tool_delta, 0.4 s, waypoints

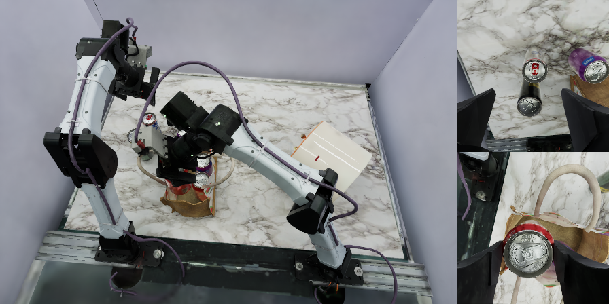R -137 613 277, -67 73 -15, -19 2 98, 66. L -274 630 541, 9 91 41, 98 0 -21, 90. Camera 855, 1 88 48, 100 -2 0

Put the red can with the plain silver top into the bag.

R486498525507501500459 L500500500500500500501
